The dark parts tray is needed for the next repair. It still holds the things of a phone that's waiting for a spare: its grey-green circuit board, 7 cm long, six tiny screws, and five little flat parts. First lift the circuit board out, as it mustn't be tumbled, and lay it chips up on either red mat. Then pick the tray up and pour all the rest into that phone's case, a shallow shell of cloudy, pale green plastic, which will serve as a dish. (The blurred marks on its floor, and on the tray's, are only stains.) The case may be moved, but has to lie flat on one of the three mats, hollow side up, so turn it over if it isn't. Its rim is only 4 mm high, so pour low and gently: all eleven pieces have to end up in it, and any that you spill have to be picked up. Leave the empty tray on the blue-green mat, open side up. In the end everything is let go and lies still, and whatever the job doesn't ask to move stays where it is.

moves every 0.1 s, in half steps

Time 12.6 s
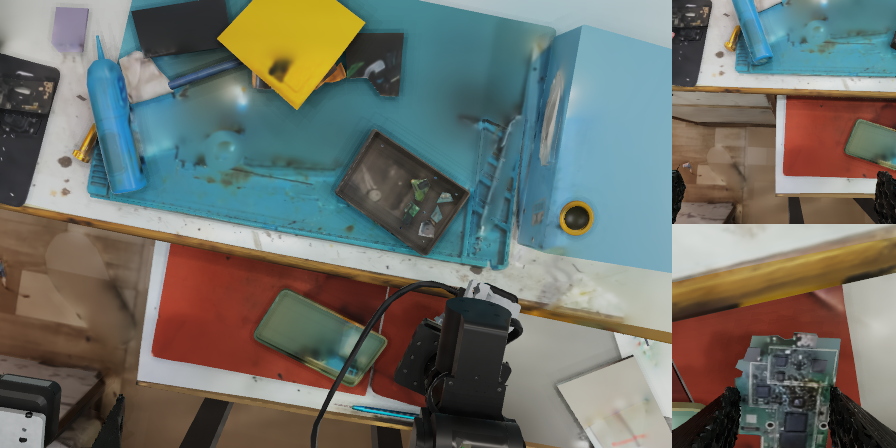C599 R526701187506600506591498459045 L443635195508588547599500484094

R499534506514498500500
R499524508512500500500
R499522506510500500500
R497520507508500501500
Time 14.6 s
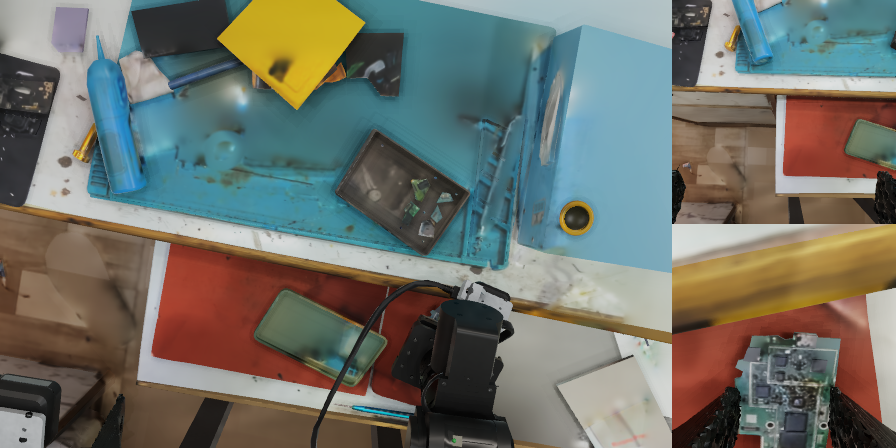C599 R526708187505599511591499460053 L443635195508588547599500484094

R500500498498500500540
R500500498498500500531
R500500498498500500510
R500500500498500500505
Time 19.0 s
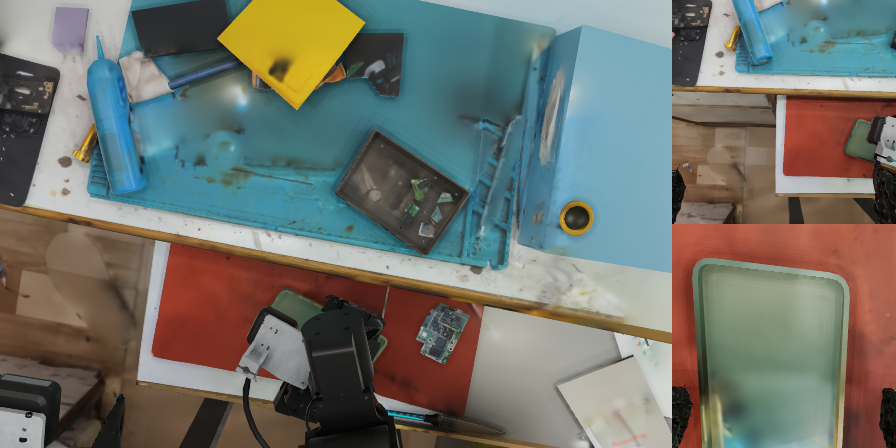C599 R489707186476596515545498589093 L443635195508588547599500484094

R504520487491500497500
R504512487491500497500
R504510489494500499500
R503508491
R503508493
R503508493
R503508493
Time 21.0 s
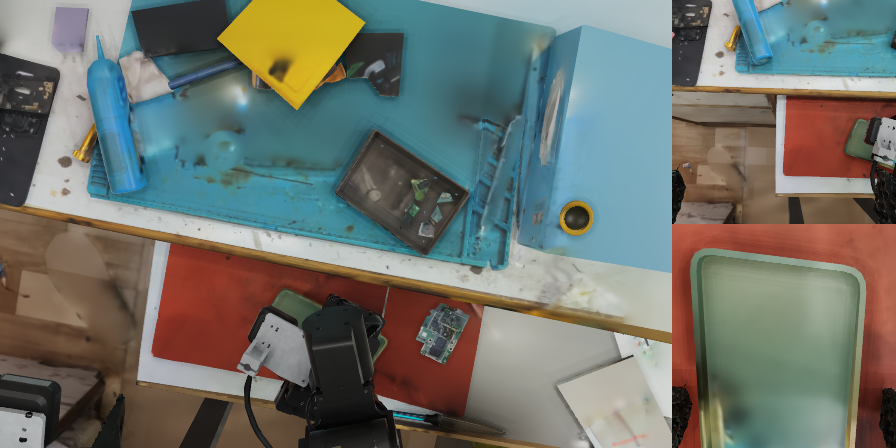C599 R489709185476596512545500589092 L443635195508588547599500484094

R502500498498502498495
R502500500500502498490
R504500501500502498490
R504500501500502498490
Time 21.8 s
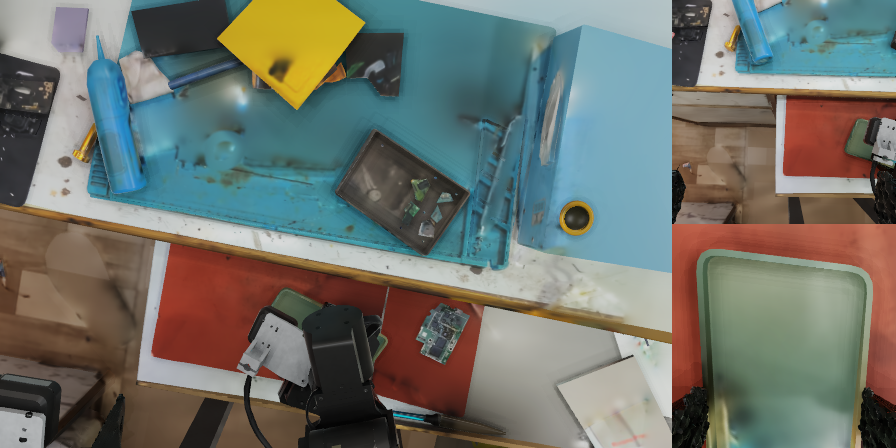C599 R489709185475596512545501589073 L443635195508588547599500484094

R504500499500502498495
R504500499500500498495
R503490493498500498495
R506478489495500497505
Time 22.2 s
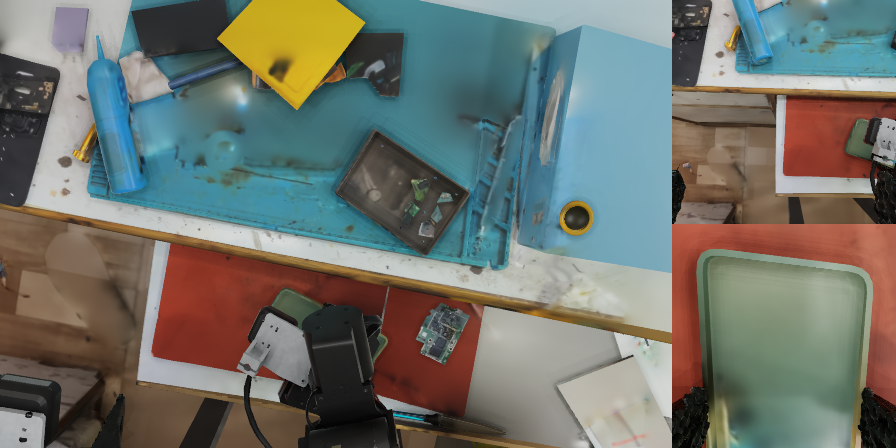C599 R489709185476596511545501589072 L443635195508588547599500484094

R504468489
R505456491
R501446506504500499500
R498436521513500502500
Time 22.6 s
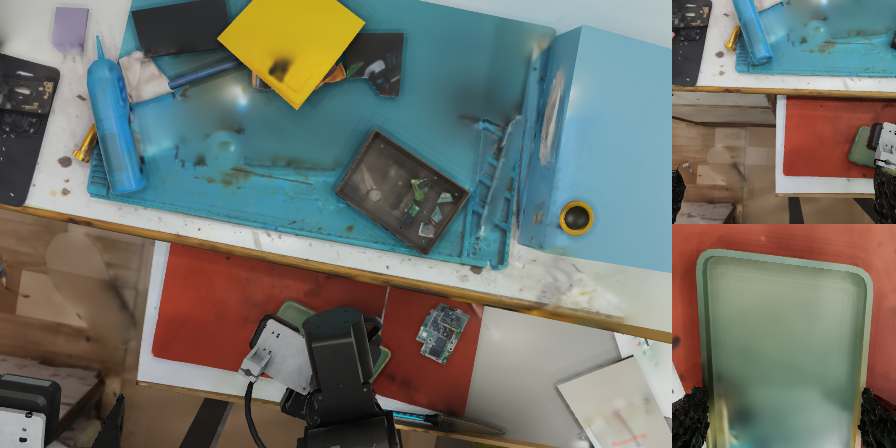C599 R490707181477597504545507589073 L443635195508588547599500484094

R497440529517500503500
R497448529519500503500
R496456525517500503500
R496460525516500501500
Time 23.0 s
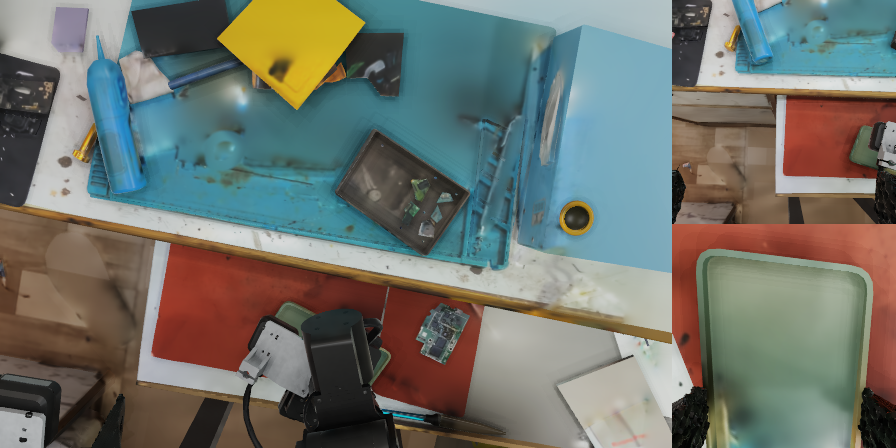C599 R490705181477597504545507589073 L443635195508588547599500484094

R495460527517500503500
R495460527517500503500
R496464525517500503500
R497476517511500502500
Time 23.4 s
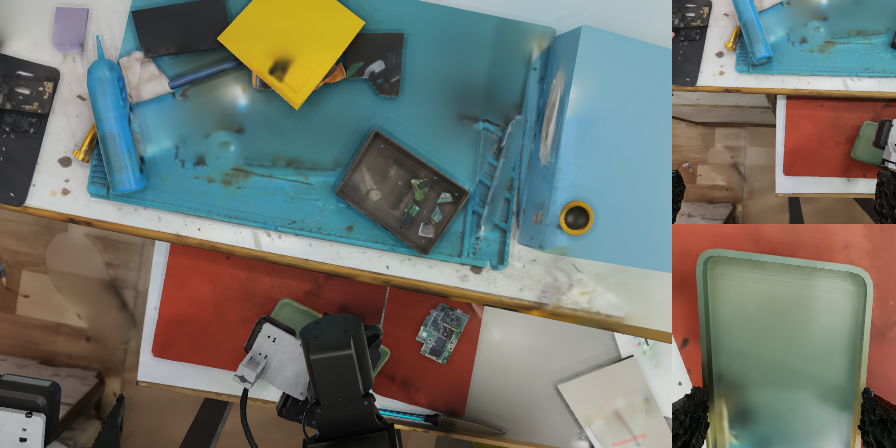C599 R490701184476597510545502589073 L443635195508588547599500484094

R497490509
R499500506
hold
R500504502
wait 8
R491492495498484498500
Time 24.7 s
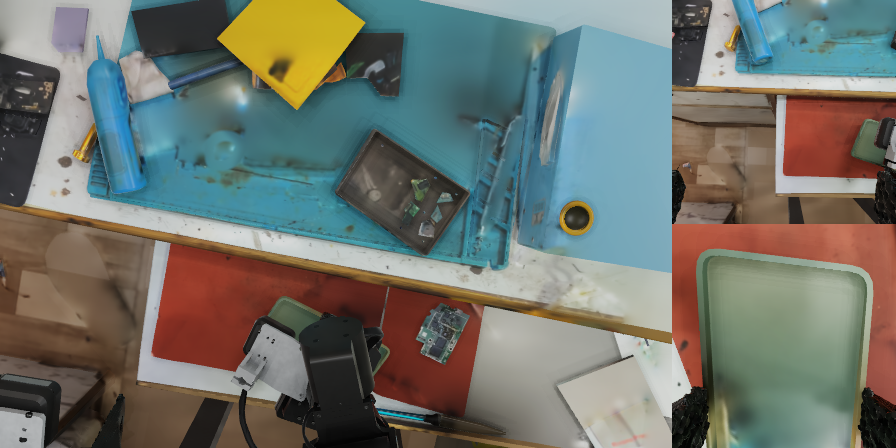C599 R489700185476596512545500589073 L443635195508588547599500484094

R482480491498470498500
R472484501500460498500
R461498499500454498500
R462530494496458499500
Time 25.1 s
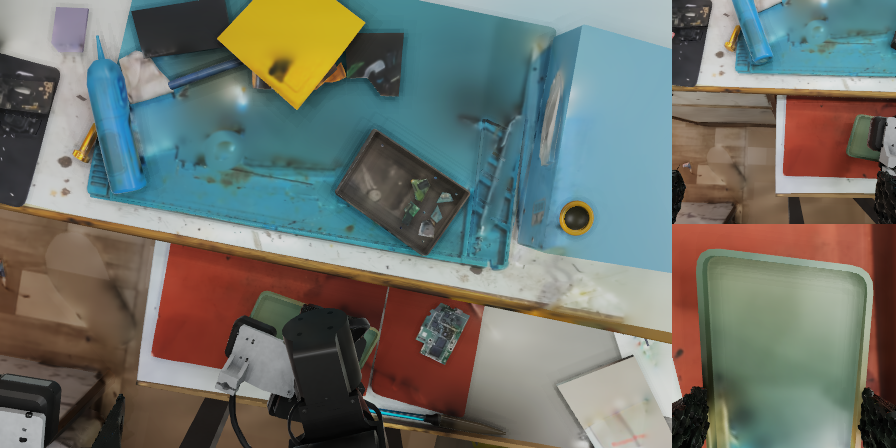C599 R486697188475596512531496595073 L443635195508588547599500484094

R468550489494464499500
R478548488494476499500
R484538489496484501500
R488530488498490502500
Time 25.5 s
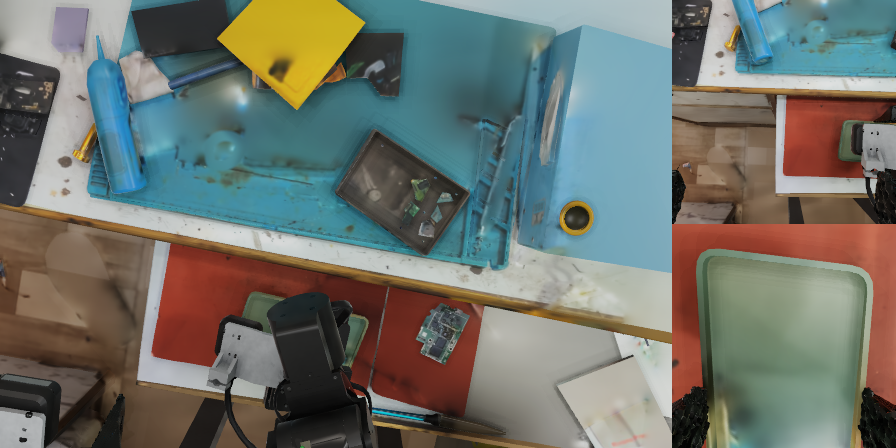C599 R484702188476597508522498598073 L443635195508588547599500484094

R491532485496492503500
R493538481494494501500
R494540477492494501500
R495538474492494501500
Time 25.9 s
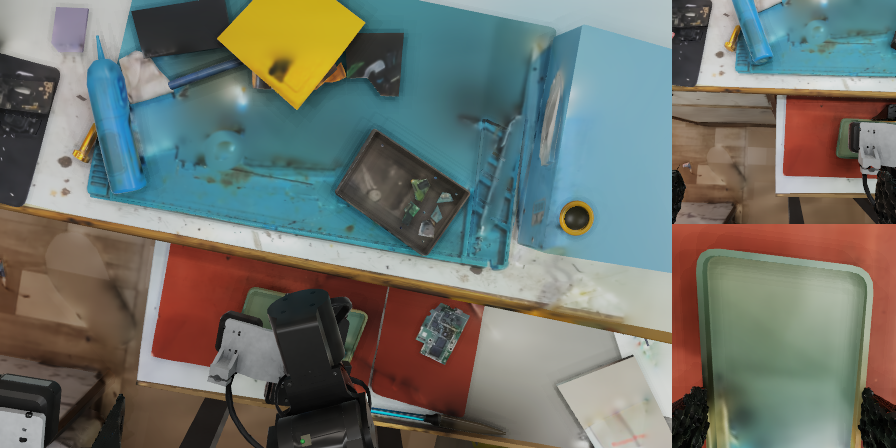C599 R483704189476597508521497598073 L443635195508588547599500484094

R495538472490494502500
R494532475492494501500
R494528475492494501500
R494522475492494501500
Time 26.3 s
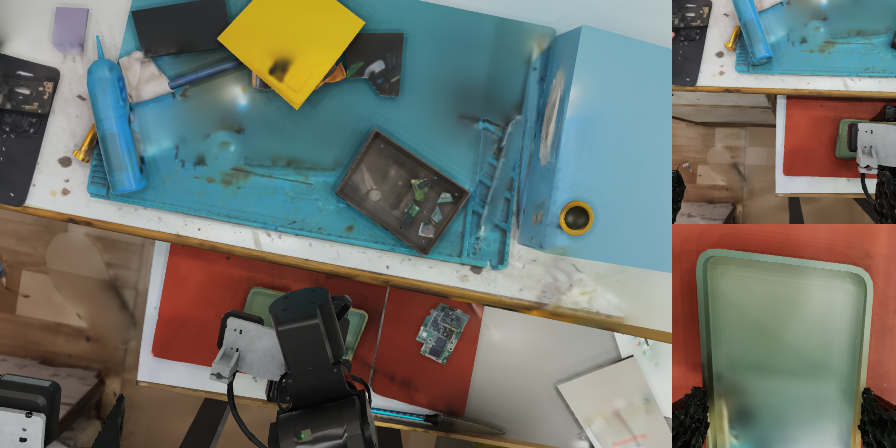C599 R484706188476597508521497598073 L443635195508588547599500484094

R494522475492494501500
R494522475492494501500
R494522475492494501500
R494518479492496501500
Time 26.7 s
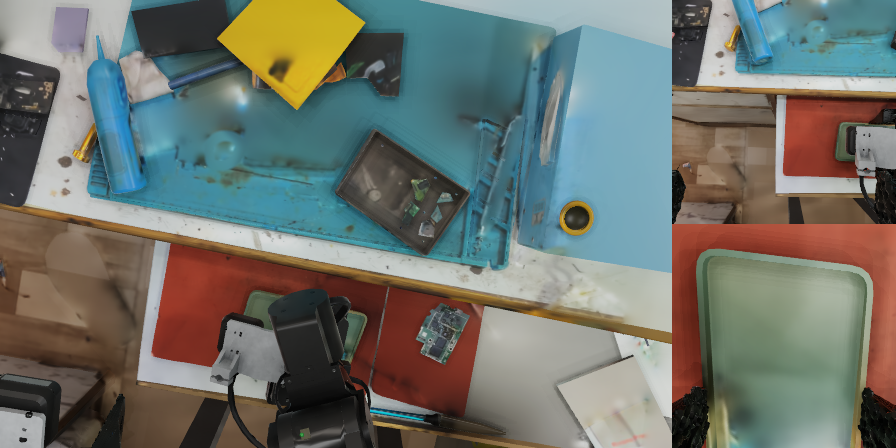C599 R483708187476597506520499598073 L443635195508588547599500484094

R496510487494496503500
R495502493
R497500496
hold
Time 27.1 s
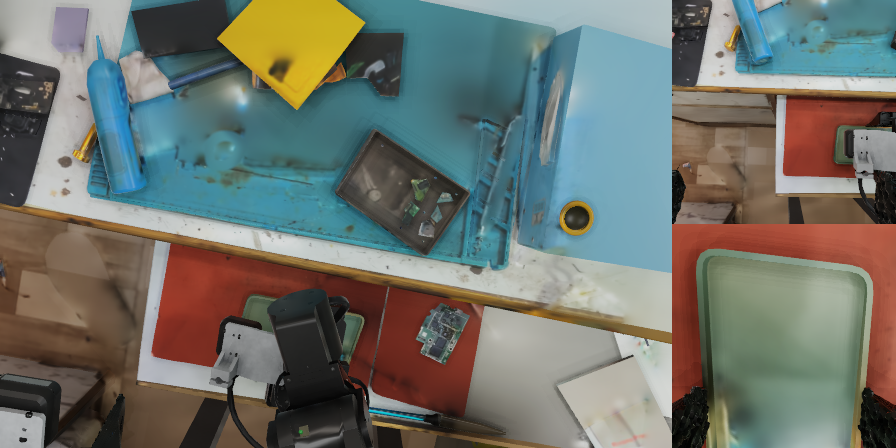C599 R483708186475597504518500598073 L443635195508588547599500484094

hold
hold
hold
R502500500500502500522
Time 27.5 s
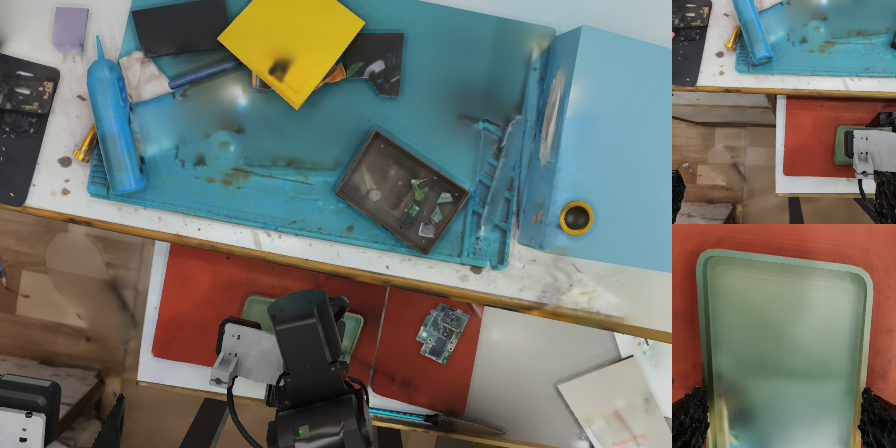C599 R482708186474597504518500598076 L443635195508588547599500484094

R502500500500502500522
R502500500500502500514
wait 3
R503484493496502499500
R505470483491502497500
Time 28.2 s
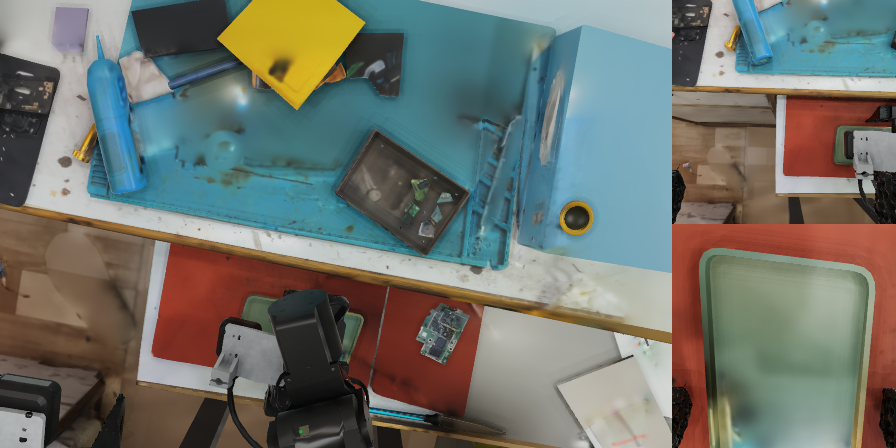C599 R483709185475597503518501598093 L443635195508588547599500484094

R505444481492502499500
R503418485492502501500
R512390512499508508500
R522372531505514515500
